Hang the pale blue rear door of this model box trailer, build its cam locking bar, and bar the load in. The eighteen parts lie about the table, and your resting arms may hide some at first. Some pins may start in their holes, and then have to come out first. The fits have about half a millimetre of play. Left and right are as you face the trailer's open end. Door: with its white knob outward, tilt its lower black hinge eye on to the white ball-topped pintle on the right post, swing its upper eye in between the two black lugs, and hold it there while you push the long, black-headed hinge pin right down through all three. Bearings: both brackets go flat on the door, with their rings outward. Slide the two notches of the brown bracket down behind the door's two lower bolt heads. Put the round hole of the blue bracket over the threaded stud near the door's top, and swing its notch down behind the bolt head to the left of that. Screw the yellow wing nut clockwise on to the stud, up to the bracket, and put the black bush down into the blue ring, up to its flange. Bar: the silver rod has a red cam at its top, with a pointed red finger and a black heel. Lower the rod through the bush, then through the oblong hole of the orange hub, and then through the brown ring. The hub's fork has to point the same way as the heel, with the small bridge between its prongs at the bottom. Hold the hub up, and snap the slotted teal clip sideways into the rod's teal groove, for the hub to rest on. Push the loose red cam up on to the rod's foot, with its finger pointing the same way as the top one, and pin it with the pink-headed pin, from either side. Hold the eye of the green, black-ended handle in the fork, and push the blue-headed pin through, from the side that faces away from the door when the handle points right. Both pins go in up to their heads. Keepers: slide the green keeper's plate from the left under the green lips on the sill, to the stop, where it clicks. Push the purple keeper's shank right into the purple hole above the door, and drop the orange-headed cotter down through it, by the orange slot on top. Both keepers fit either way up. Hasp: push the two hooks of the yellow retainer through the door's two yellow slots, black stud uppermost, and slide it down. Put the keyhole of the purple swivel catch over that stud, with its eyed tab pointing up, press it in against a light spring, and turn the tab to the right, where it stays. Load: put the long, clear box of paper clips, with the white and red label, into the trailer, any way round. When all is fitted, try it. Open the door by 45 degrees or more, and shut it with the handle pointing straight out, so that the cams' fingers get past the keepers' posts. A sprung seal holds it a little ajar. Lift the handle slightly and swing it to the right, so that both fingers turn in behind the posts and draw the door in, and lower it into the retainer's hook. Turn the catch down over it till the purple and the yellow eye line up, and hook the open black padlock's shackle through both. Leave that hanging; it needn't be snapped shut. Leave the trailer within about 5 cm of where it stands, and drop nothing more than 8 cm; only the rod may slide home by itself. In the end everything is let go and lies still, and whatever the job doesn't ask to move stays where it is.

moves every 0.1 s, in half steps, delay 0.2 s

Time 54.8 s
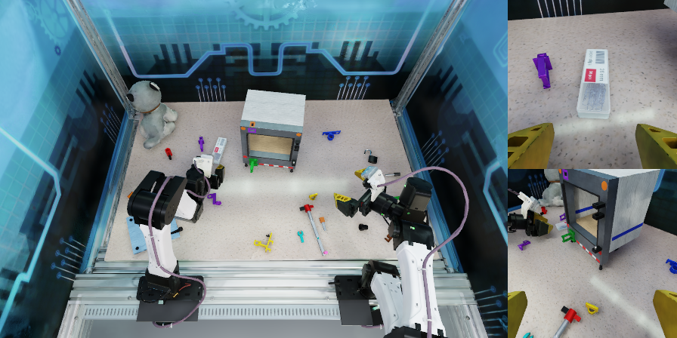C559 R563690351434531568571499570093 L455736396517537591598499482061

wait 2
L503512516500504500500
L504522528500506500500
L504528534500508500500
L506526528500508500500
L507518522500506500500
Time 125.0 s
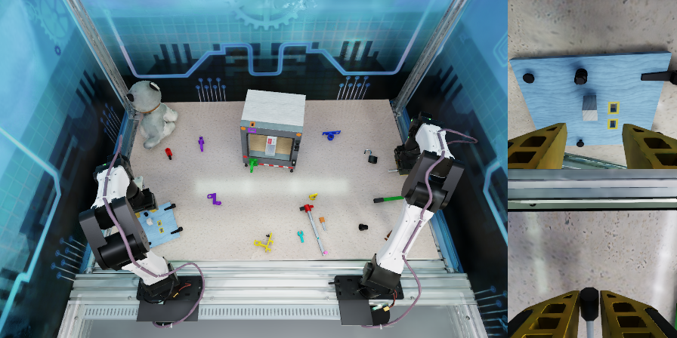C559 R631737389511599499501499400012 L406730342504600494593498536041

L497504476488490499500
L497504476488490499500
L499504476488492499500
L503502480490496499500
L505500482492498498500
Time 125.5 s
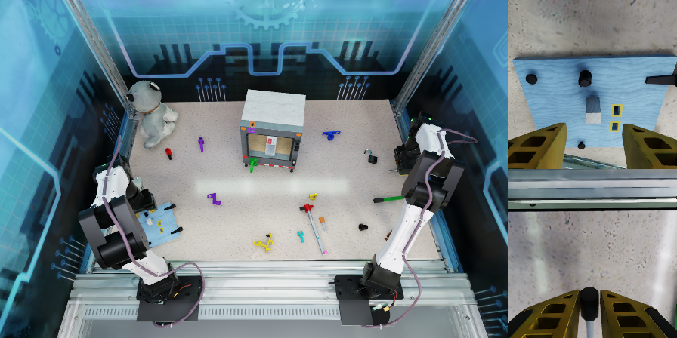C559 R631737389511599499501499400012 L405730342504600493592499539041

L505498486494498498500
L505500490
L504500494
hold
hold
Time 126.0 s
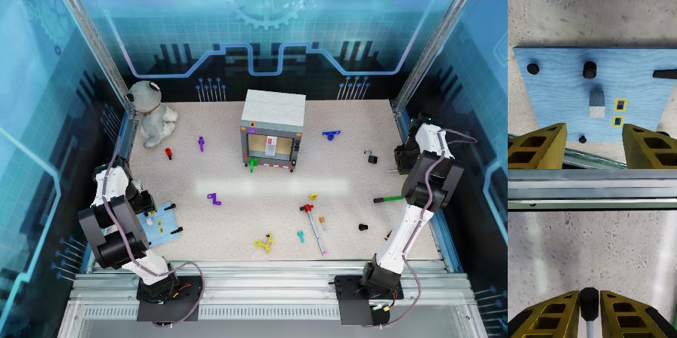C559 R631737389511599499501499400012 L405730340505599490591500541041

hold
hold
L502514502502502500500
L504528502
L504536504502504500500
L499534514506504502500
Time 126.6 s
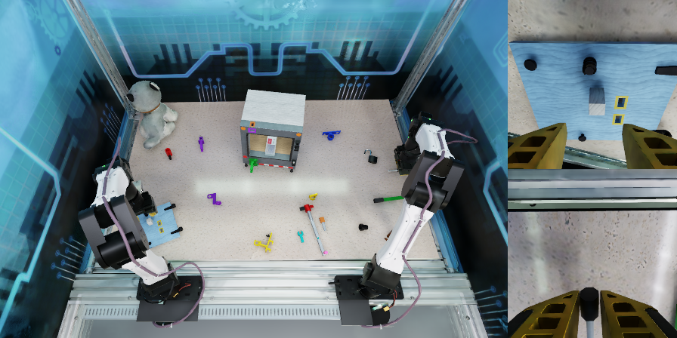C559 R631737389511599499501499400012 L406731338505599488591500541041

L495530522508504504500
L493520524510504503500
L493518524510504505500
L493518524510504503500
L495522522508504504500
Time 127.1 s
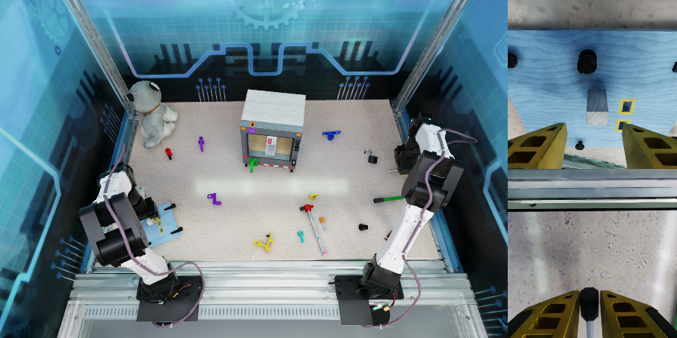C559 R631737389511599499501499400012 L407737336506599486591500541041

L493522520508504504500
L495520520508504504500
L493514520508504504500
L493510522508504504500
L493506522508504504500
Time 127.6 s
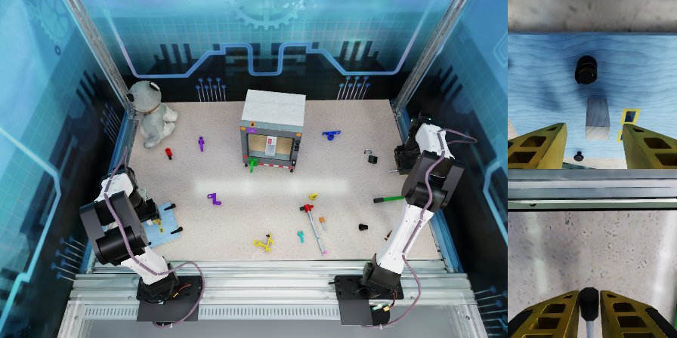C559 R631737389511599499501499400012 L407740336506599486591500541041

L495506520508504504500
L495506518508504504500
L495506518508504504500
L495504516506502502500
L497502512
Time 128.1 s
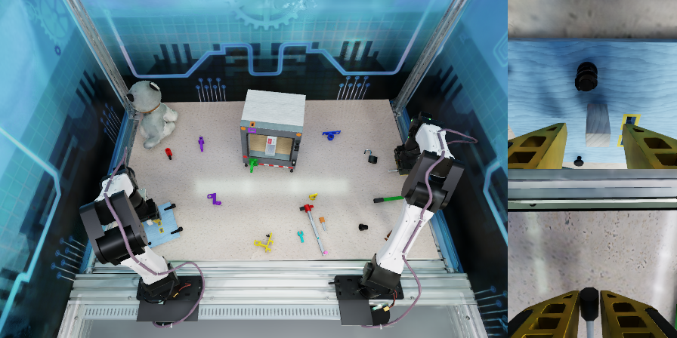C559 R631737389511599499501499400012 L407740337506599487591500541041

L500500508
L500498506
L500498504
L500498504
L500498504
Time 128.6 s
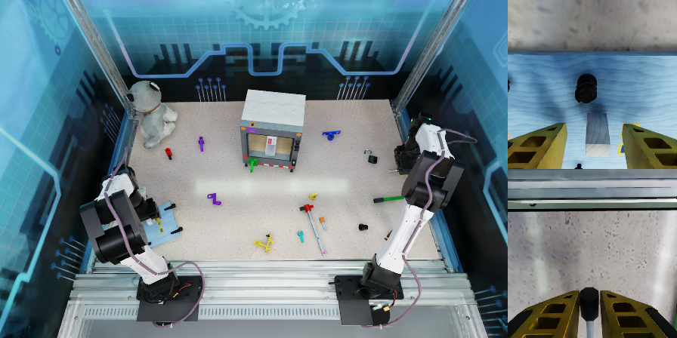C559 R631737389511599499501499400012 L406741338505599489591500541041

L500498504
L500498504
L500496504
L500496504
L500496504
L500498502
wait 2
L500498500500500500460
L500498500500500500460
L500498500500500500482
L500498500500500500486
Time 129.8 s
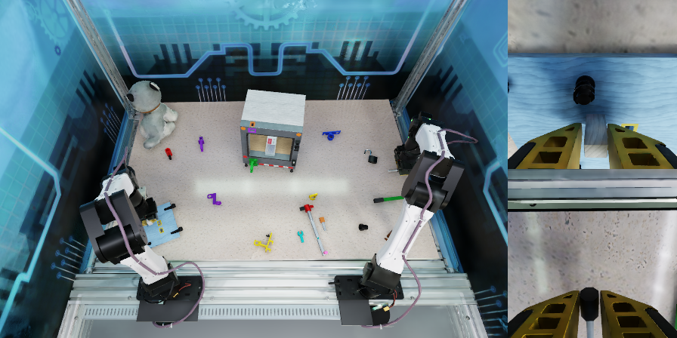C559 R631737389511599499501499400012 L406741338505599490592499540015

L500498500500500500486
L500498500500500502486
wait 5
R482494499512486495490 L498470498
R464486498522474493490 L498442498
R454474499531464488490 L504418498
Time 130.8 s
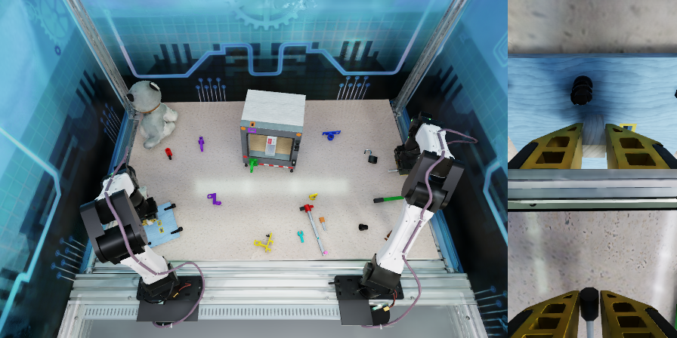C559 R631738388511599499501499400012 L406740339505599490592499540015

R453456523545458483490 L512404493504498502490
R460454536549456483490 L540416494512498501490
R466462538547458485490 L566432496520498503490
R474472540539464488490 L570452498520496501490
R470472538537464490490 L576466503526494500490
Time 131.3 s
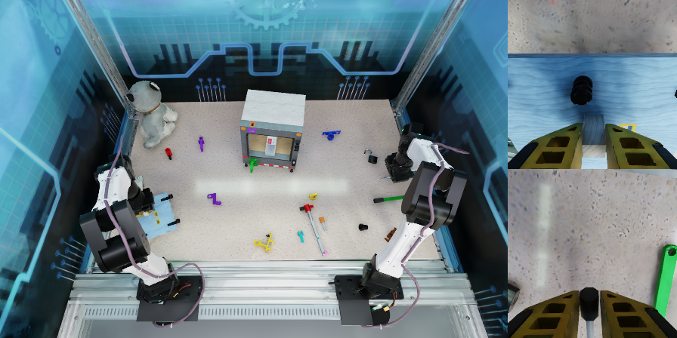C559 R621735382516597516521512403012 L409726343501600498593500537015

R466470536539464490490 L578480503528490498490
R466468534537466490490 L570488506528490498490
R464462534539464490490 L567482522536488500490
R464460536541462489490 L566478536542486501490
R466464534537466490490 L560480538542488501490
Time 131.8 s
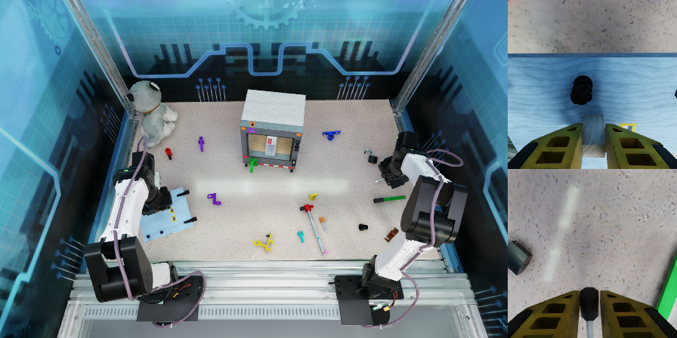C559 R616734381517594531537523410012 L423720342499599511594498534015

R464460534539464490490 L561476542544486503490
R460458536541462489490 L559472546548484505490
R462460534539466490490 L553474545544484505490
R460456535541464489490 L553470549548484503490
R458452537543462487490 L553466553552480503490
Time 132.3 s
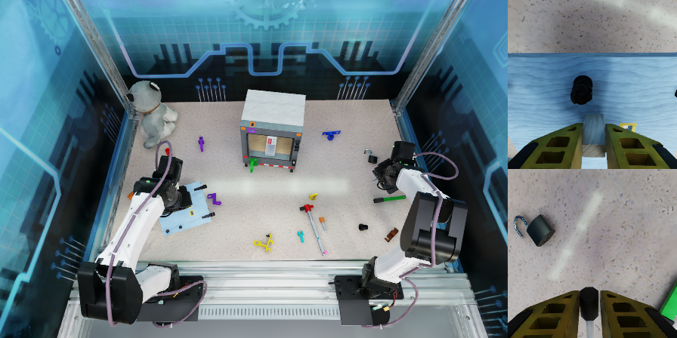C559 R610732379515587547552533421012 L438717346497595530595494530015

R462454534539464490490 L549466549550482503490
R458450535541462487490 L555460553554482501490
R456448535545460487490 L556456557556480499490
R458450531541464487490 L549460553552482499490
R456446531543462487490 L555460555554482499490
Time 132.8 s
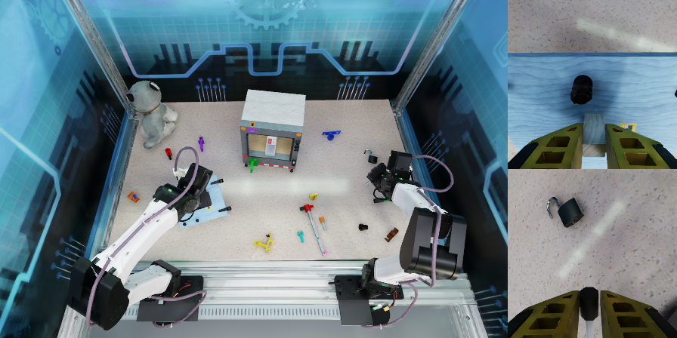C559 R603729379510577562567541439012 L453713350492586551596492528015

R454440533547460487490 L558462557554482501490
R456444531543462489490 L555464553550484499490
R454442529545462487490 L559456554554484497490
R450438531547460487490 L562448556558482496490
R454440527545462487490 L559446552556484495490
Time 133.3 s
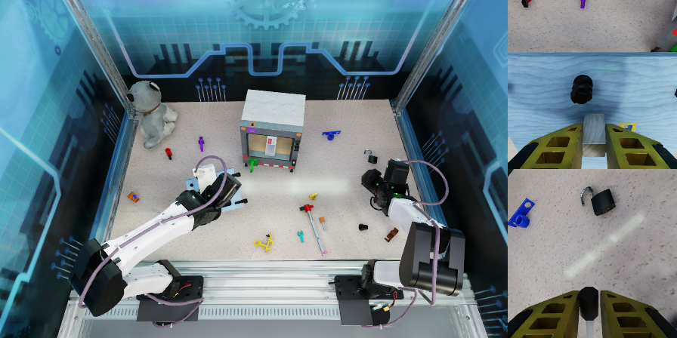C559 R597727378502567574578545457012 L465711355489573567596491526015

R451436525545460487490 L565438554558484492490
R449434525549458485490 L570426558562484490490
R451436523545462487490 L568426556557486488490
R447436519547460487490 L571426552559486488490
R445430519549458485490 L571424552560486490490
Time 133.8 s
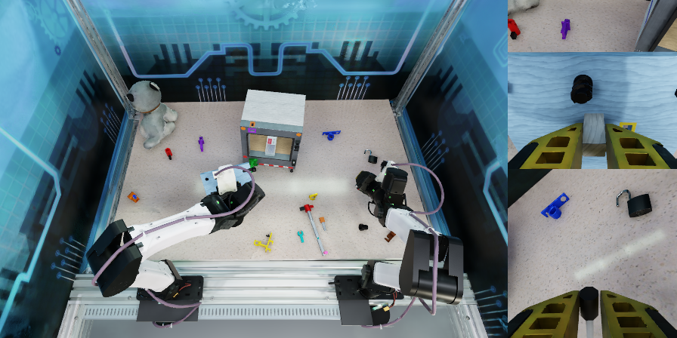C559 R591725377492557582585546476012 L477709360486557581597492523015

R451432517547462487490 L565428546556488491490
R447430515549460485490 L569426544556490491490
R445428513551458485490 L569422542558488492490
R449432511549462485490 L564426538554488493490
R444430509551458485490 L559442546550488491490
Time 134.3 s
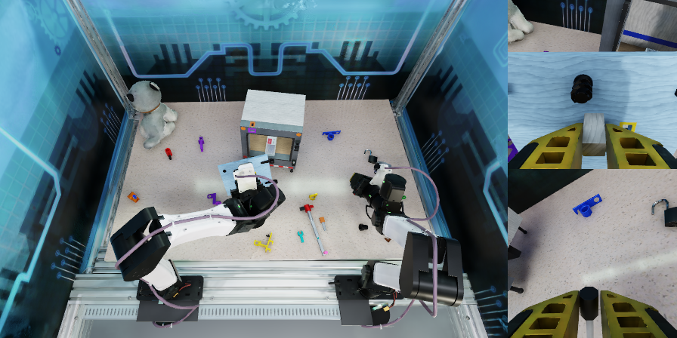C559 R583722377478544587590544500012 L492704367486534593597488520015

R438432506553454485490 L552456557545488489490
R430434502555450483490 L540476564535488486490
R426438497557448480490 L528492562527490484490
R426436495559446480490 L507480546523488481490
R427432492561446480490 L496468532519488481490
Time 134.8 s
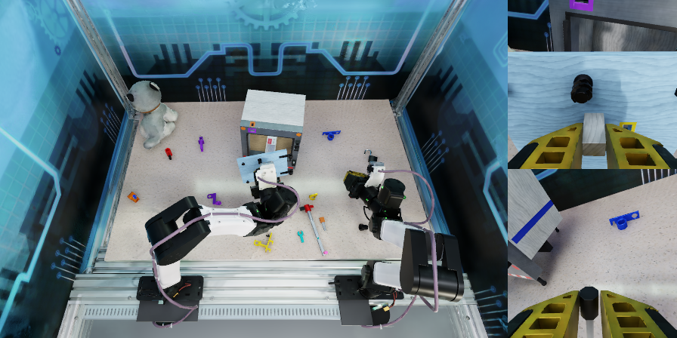C559 R576718376464530588590537524012 L504706374486518597598490516015

R443438493551458485490 L493462520517490481490
R445440489549460485490 L495462514515492483490
R449446487545462485490 L491468513513492485490
R449454487543464485490 L491472513511492485490
R459462490535470488490 L491476513511492487490
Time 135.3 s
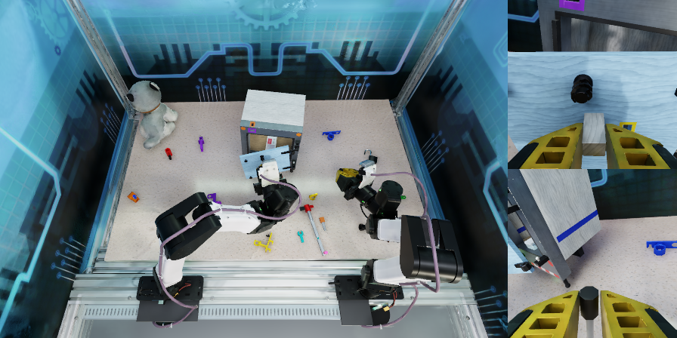C559 R566712375445515582583522551012 L505706377485514598598486517015

R463462490533474490490 L495480510509494489490
R467464492531476490490 L498488504506498492490
R467466492531476490490 L502496502
R467468492531476490490
R468466494531476490490
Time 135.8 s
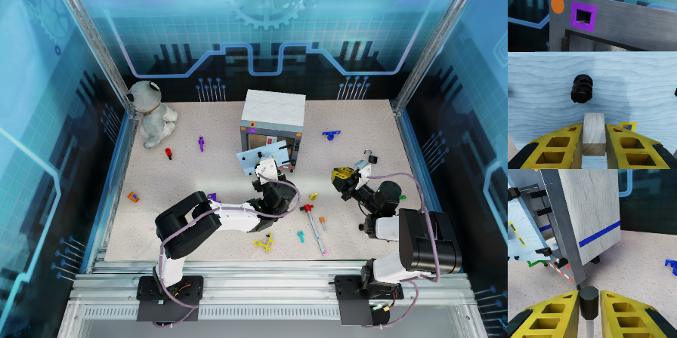C559 R562710374437509577577514562012 L504703379482511598596481520015

R470464494531476490490
R474466496528480492490
R480468499526484494490
R484470503522486495490
R486472503522488495490
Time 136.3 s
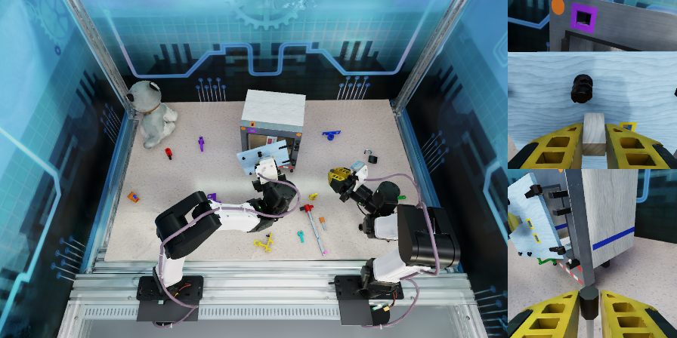C559 R559709373432506573573509568012 L504703379482511598596480520015

R488470503520490495490
R488470505520490495490
R490474505518492497490
R494480504514494497490
R496490500508496500490
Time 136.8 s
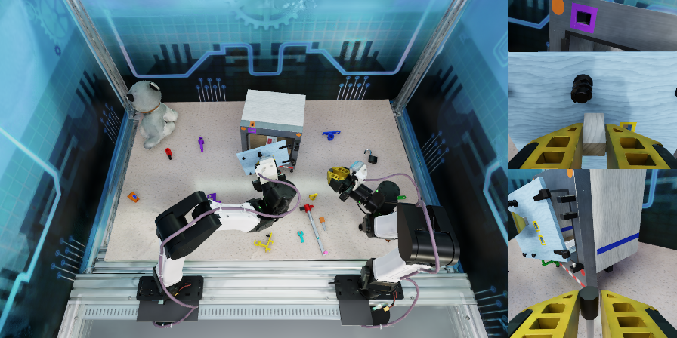C559 R558707373429504571571505570012 L504703379482511598596480520015

R498494500
hold
hold
hold
hold
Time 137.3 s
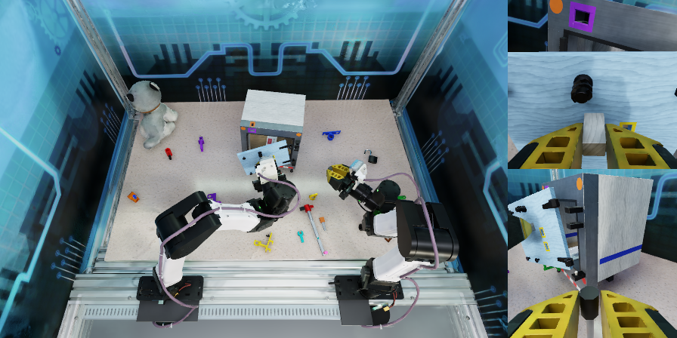C559 R557705373427500569569500573012 L504703379483511598596480519015

hold
L500504504
L503506510
L503508512
L505512512
L506514508
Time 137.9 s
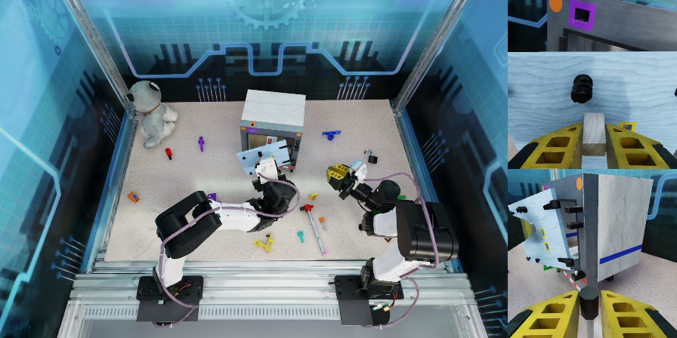C559 R557705373427500569569500573012 L504703379482511598596480520015

L506510506
L506502504
L504498502
L504498502
L504498502
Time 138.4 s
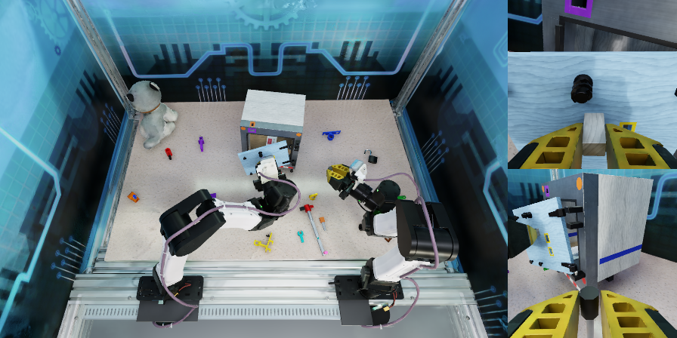C559 R557705373427500569569500573012 L505706381482512598596481520015

L504498502
L502496500
L502496500
L500494500
L500496500
hold
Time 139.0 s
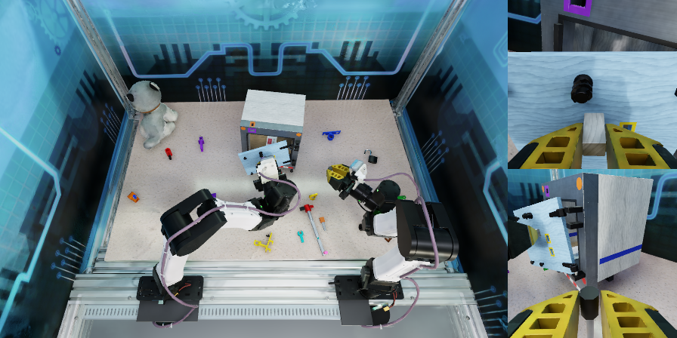C559 R557705373427500569569500573012 L505706381483511598596480519015

L500504500
L502508500
L506514498
L508516496500500500490
L506512496
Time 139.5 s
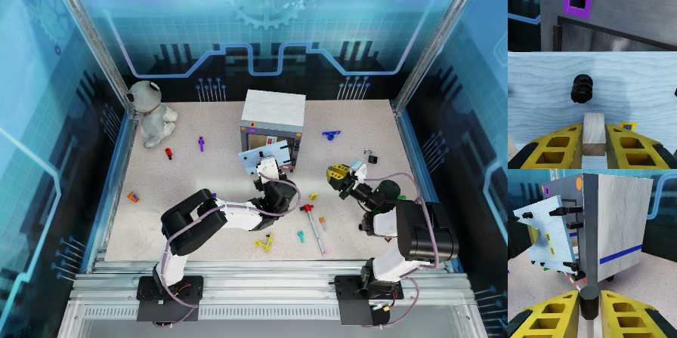C559 R557705373427500569569500573012 L505706381483511598596480519015

L506504496
L504500496
L504500496
L504500496
L504500496
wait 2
L502494500498500506490
L506488500497500512490
L508484502495500520490
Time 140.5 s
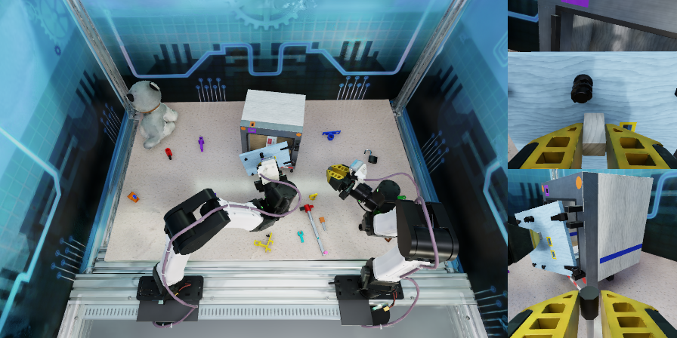C559 R557705373427501569569501573012 L506708381483511598596480519015

L510480501493500524490
L512480503494500526490
L514478503494502526490
L512484503493502520490
L508492502495502512490
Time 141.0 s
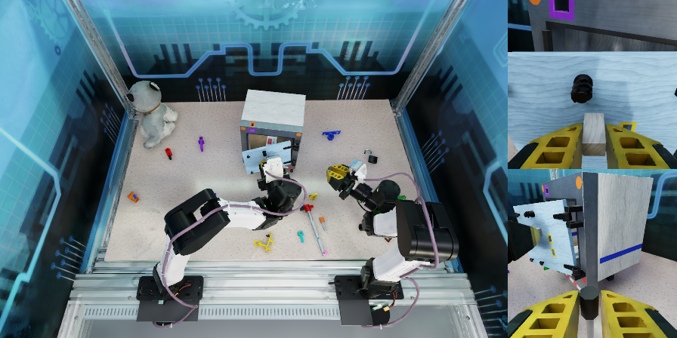C559 R557705373427501569569501573012 L507704381480511597598493521015

L504496502496502506490
L504498502
L504498502
L504498502
L504500500
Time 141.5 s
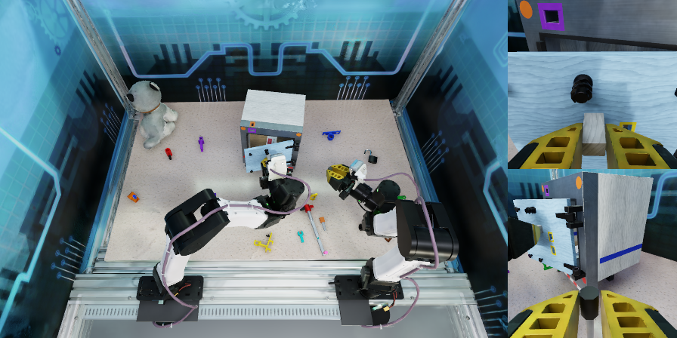C559 R557705373427501569569501573012 L508703381479511597598498521015

hold
hold
hold
R476462495500504500490
R453424491500508500490
R436386494504512500490
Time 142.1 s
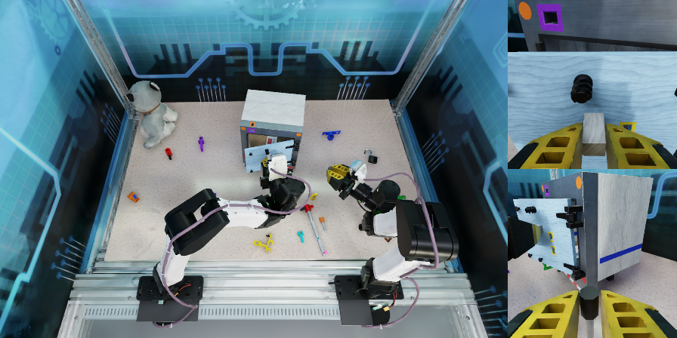C559 R556705373427501569569502573012 L508703381479511597598498521015

R440378506502518500490
R450406537490524501490
R456432559480526499490
R461438579482528497490
R461434587486526497490
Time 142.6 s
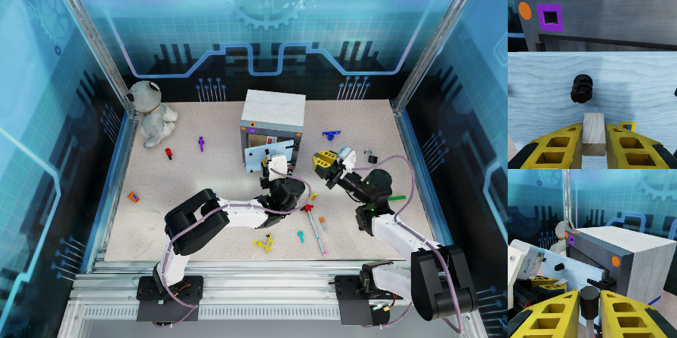C559 R539678373427495568568497573012 L508703381479511597598498521015

R471462582488524497490
R480490567492520496490
R489508549494518498490
R496506530498514498490
R503500518502510500490
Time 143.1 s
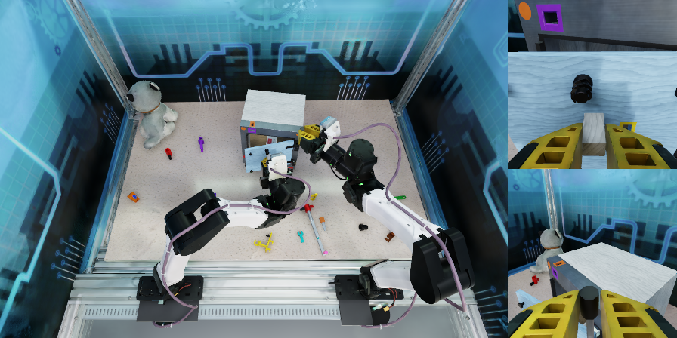C559 R530670386433500574574500567012 L508703381479511597598498521015

R509496509506508502490
R506500508508506502490
R506504506508504502490
R506506504508504502490
R508508500508504502490
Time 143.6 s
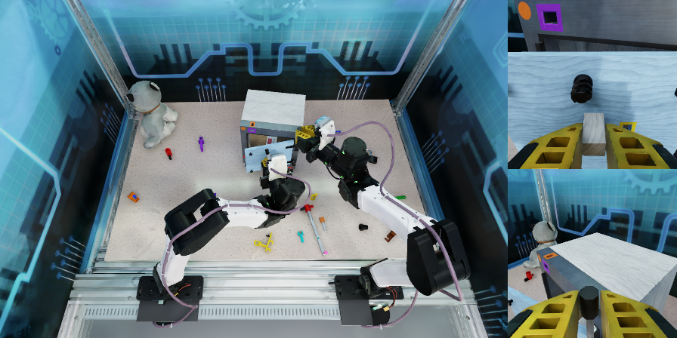C559 R529674388435504576576501565012 L508703381479511597598498521015

R508514500508504502490
R508514500508504502490
R508508500508504502490
R508500498508504502490
R508496498508504502490
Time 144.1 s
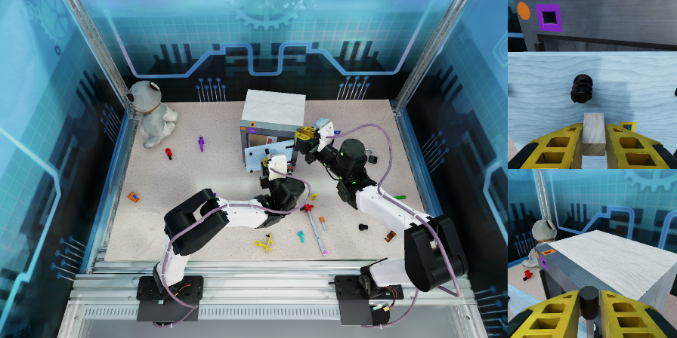C559 R529676389435503576576501565012 L508703381480511597598498521015

R508496498508504502490
R508498498506504502490
R508496500506504502490
R506494500506504502490
R504492500
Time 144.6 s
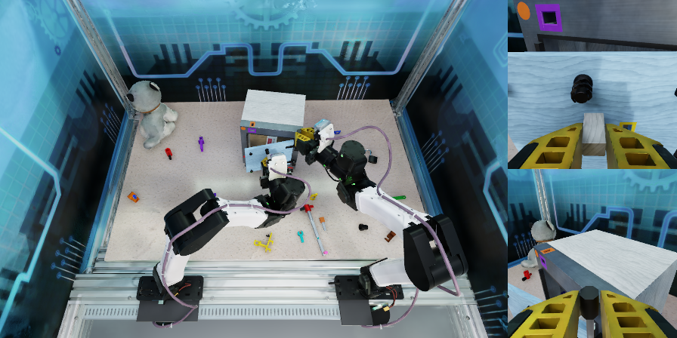C559 R530677388435502576576501565012 L508703381480511597598498521015

R504496500
hold
hold
hold
hold
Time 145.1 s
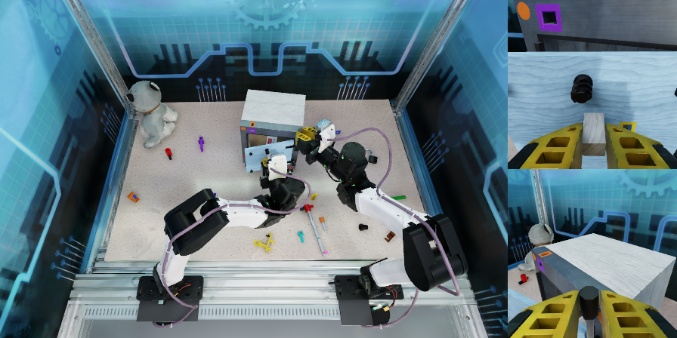C559 R530676389437500577577500563012 L508703381480511597598498521015

R502506500
R504512500
R504512502
R502514502
R500516502
R500518502
R500516504
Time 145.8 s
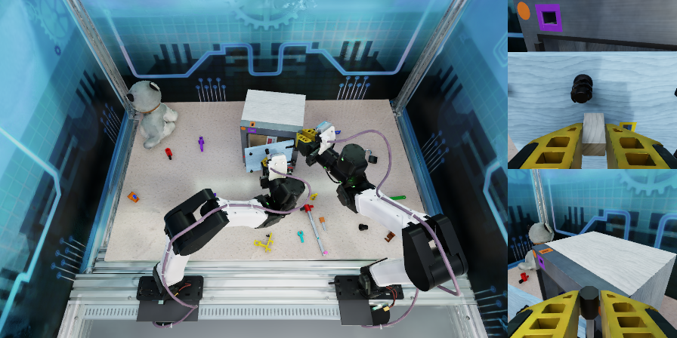C559 R531677388437499577577500563012 L508703381480511597598498521015

R500512504
R500508504
R500510504
R500510504
R500510502
